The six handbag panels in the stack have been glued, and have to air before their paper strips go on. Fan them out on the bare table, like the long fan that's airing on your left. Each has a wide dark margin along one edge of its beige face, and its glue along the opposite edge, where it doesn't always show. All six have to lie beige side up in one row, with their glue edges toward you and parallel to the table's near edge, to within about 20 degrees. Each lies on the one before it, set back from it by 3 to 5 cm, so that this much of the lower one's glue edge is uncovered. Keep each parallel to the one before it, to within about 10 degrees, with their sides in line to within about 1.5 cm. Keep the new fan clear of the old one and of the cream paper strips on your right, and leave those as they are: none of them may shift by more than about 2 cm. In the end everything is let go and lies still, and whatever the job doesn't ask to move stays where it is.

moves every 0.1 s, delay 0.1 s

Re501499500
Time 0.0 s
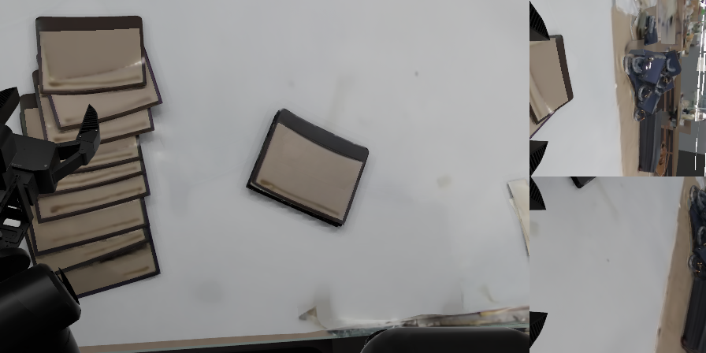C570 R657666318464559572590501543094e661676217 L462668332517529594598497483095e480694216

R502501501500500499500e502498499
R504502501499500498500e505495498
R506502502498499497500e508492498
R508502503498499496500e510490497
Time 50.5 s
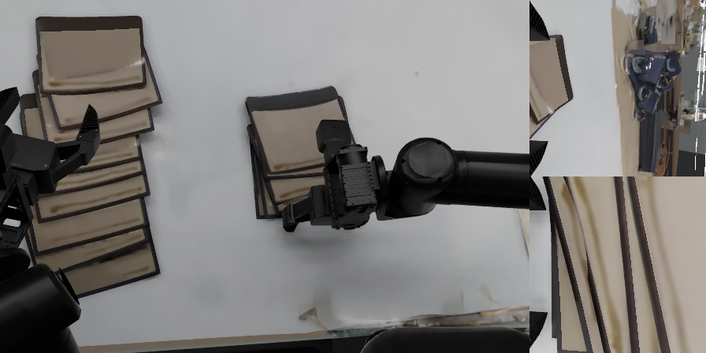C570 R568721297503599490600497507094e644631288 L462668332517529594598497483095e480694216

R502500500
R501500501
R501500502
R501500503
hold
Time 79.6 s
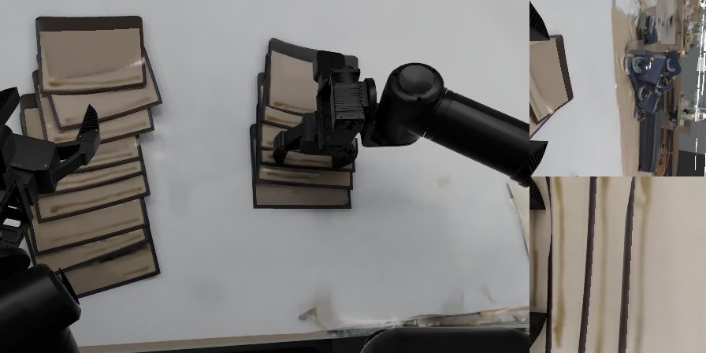C570 R563720328500599489600500499095e630636293 L462668332517529594598497483095e480694216

R499499510
R499497501
R499494496
R499489499
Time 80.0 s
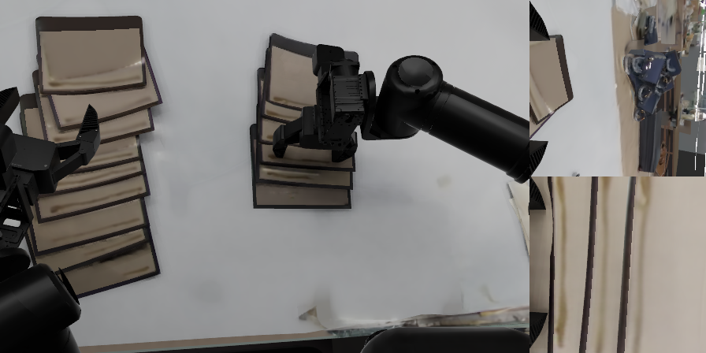C570 R562719329500599489600500498095e629636293 L462668332517529594598497483095e480694216

R499486503
R499487504
R499492505
R499494507
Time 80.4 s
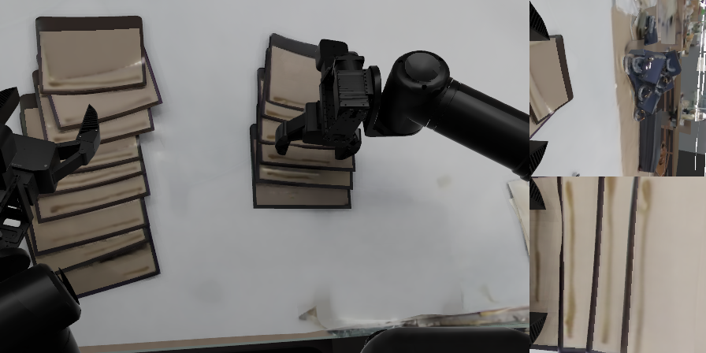C570 R563715330500599489600500498095e630634293 L462668332517529594598497483095e480694216

R498495508
R498495507
R498496506
R498496506500501500500
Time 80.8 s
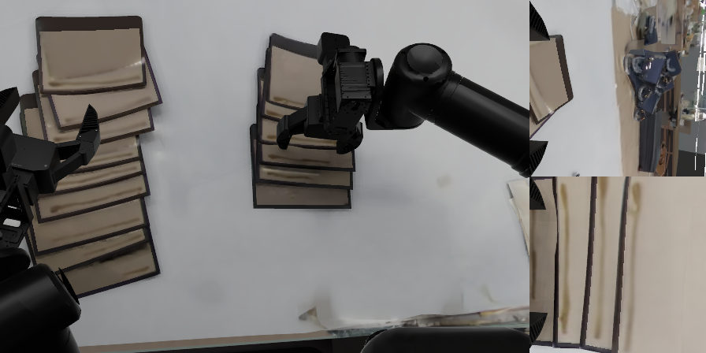C570 R563714333500599489600500498095e628633294 L462668332517529594598497483095e480694216

R497496505
R498496505
R498497504
R498497504
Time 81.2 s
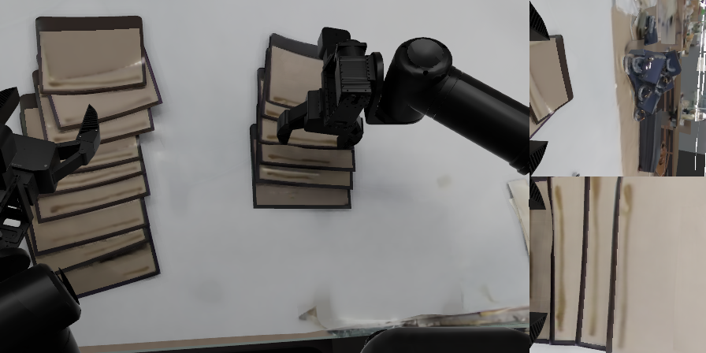C570 R563713334500599489600499497095e627633294 L462668332517529594598497483095e480694216

R497497504
R498496504
R498496504
R498496504
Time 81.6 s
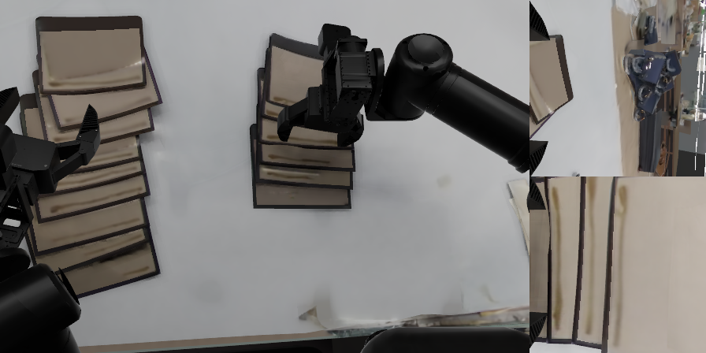C570 R563712335500599489600499497095e626633294 L462668332517529594598497483095e480694216

R497497504
R497497504
R498497504
R498497504
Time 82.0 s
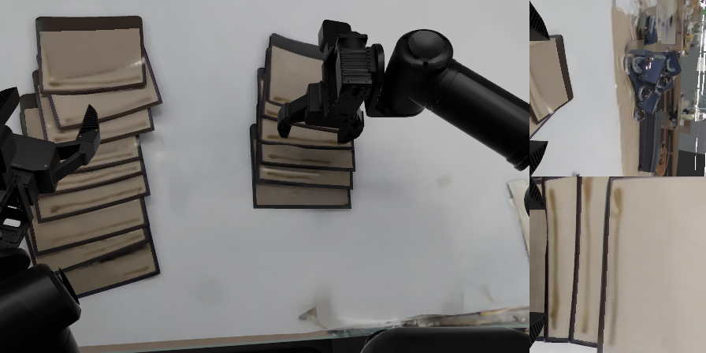C570 R563712337500599489600499497095e625632295 L462668332517529594598497483095e480694216

R498497502
R497498501
R498498501
R498498501
R497498500
R498499500
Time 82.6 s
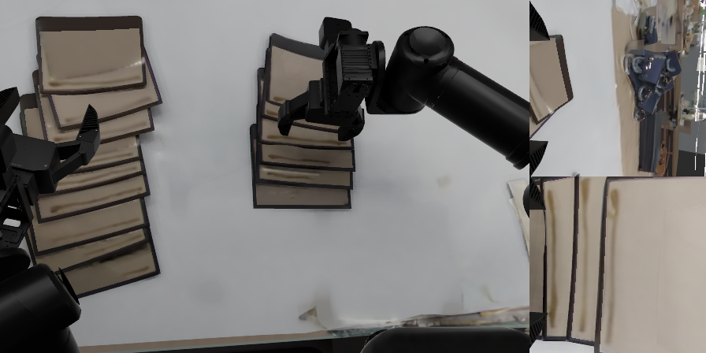C570 R563711337500599489600500497095e625632295 L462668332517529594598497483095e480694216

hold
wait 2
R501503505501502500500
R503506510502503500500
R504508512502503500500
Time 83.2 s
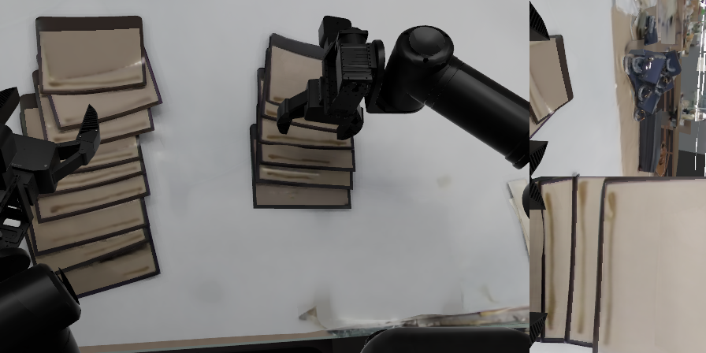C570 R563712340500600491600500495095e624633295 L462668332517529594598497483095e480694216

R504509512501502501500
R504509512501502501500
R506509512502503500500
R505508510
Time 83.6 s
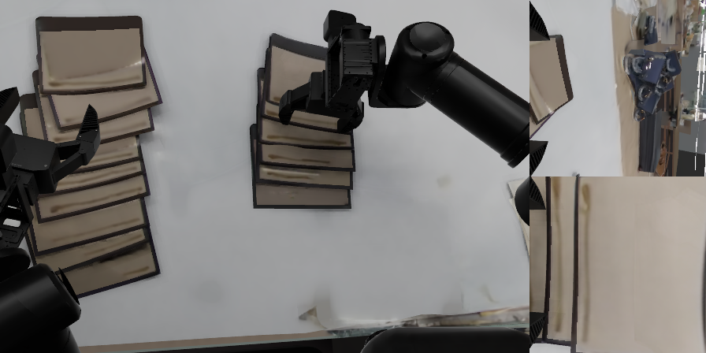C570 R564715345498600494600502492095e622634295 L462668332517529594598497483095e480694216

R503510505501501500500
R502512502500501501500e499512498
R502510500e499512498
R501506500
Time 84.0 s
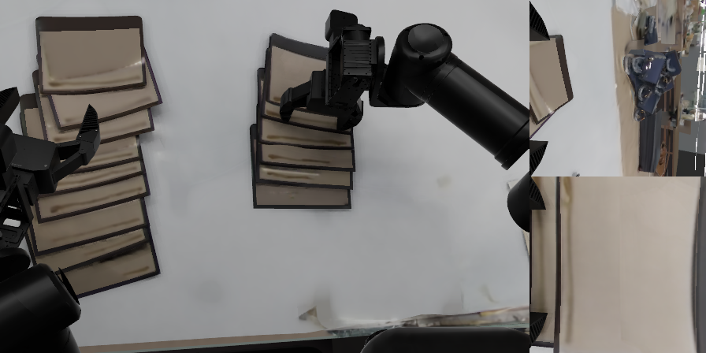C570 R565718346497600494600502491095e620636295 L462668332517529594598497483095e480694216

R500502504
R500502507
R499502509
R499502510
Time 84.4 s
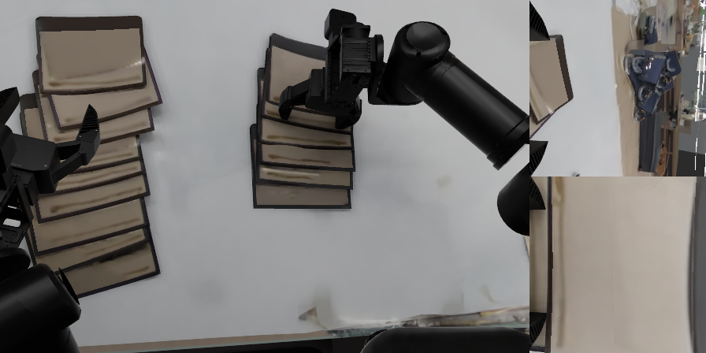C570 R564719349496600494600503491095e618637295 L462668332517529594598497483095e480694216

R500500504
R502498498
R503494493500500498500
R502491491
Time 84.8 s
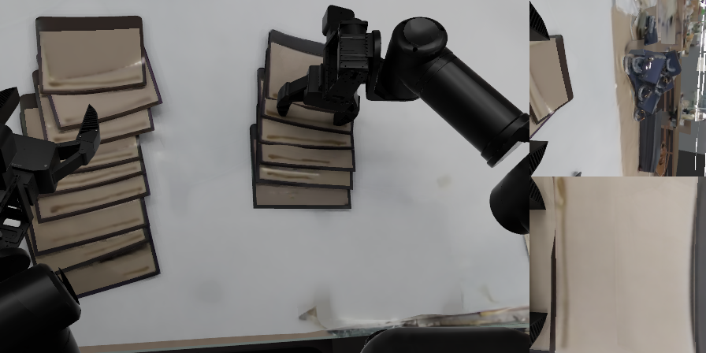C570 R564718349498600494600501491095e617637295 L462668332517529594598497483095e480694216

R499490490500498499500e515502498
R500494488e515504497
R498500485
R500502484
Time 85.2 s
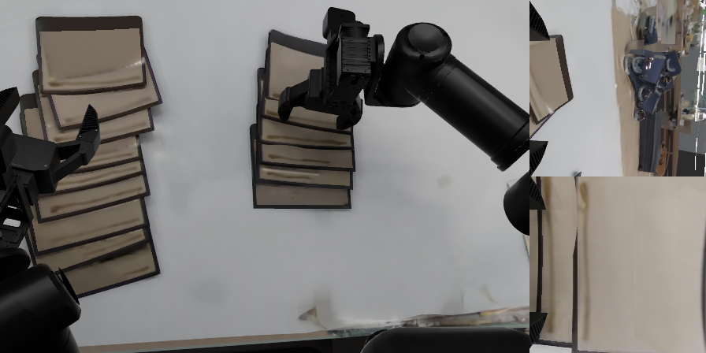C570 R564715344499600494600501492095e622637294 L462668332517529594598497483095e480694216

R500501484500498500500
R500501484
R500502487
R500502487
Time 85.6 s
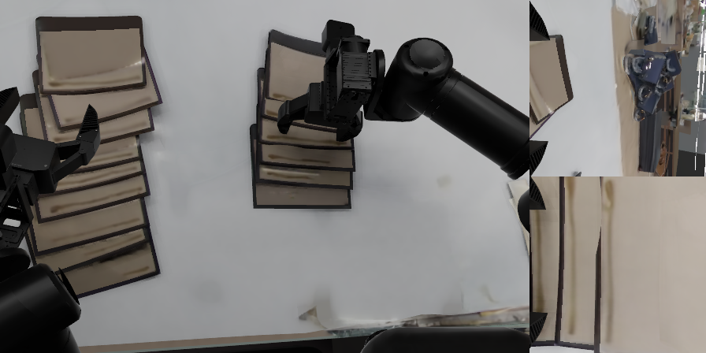C570 R563715338499600494600501494095e628637293 L462668332517529594598497483095e480694216

R501501486500499500500e510495499
R501501485e510493499
R502502485500498499500
R501502484
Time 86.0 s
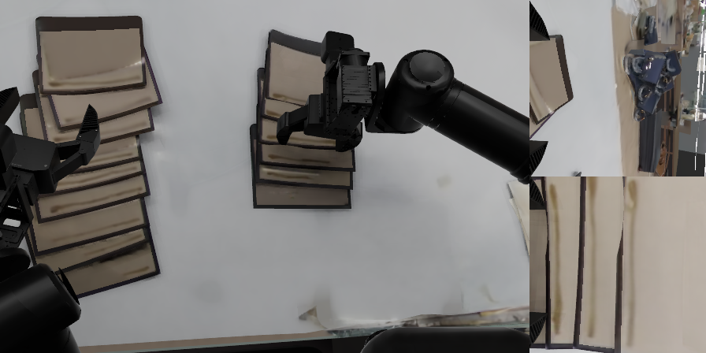C570 R563715333499600494600501495095e631636292 L462668332517529594598497483095e480694216

R501502487
R501503487500499499500
R501503485
R501503483
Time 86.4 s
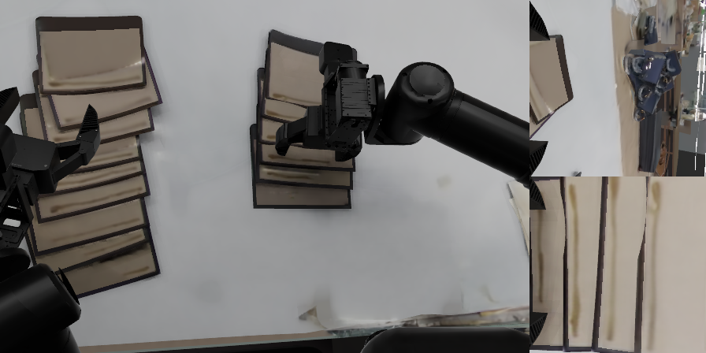C570 R562715328499600495600501497095e634636291 L462668332517529594598497483095e480694216

R502503483500499499500e507494499
R502503483e506493499
R502502487500498499500
R501506488
